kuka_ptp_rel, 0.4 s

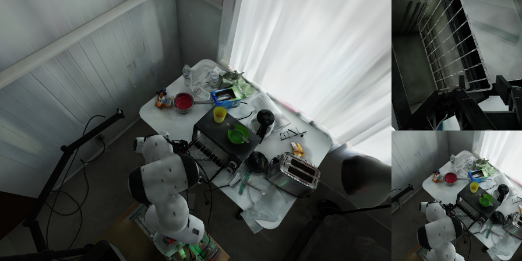R joints 25 7 37 -147 -72 118 58, 336 277 115, 68 -39 -63, -56 29 -78, 47. Camera 40 -86 1268, 32 32 -89, 70 -72 0

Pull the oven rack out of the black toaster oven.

PTP_REL {A1 2.20, A2 -14.21, A3 -6.61, A4 -2.21, A5 22.42, A6 9.29, A7 -24.43}
GRIP(77.0)
